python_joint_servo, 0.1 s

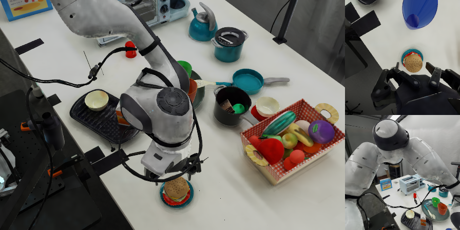R joints 15 38 -54 -128 52 140 40, 397 -347 72, 1 2 -100, 90 -45 0, 88. Camera 102 -756 982, 37 51 -78, 81 -58 0
arm.servo_j([0.260, 0.655, -0.939, -2.227, 0.913, 2.441, 0.690])
arm.gripper.move(0.088)

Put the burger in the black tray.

arm.servo_j([0.216, 0.712, -0.895, -2.189, 0.946, 2.462, 0.675])
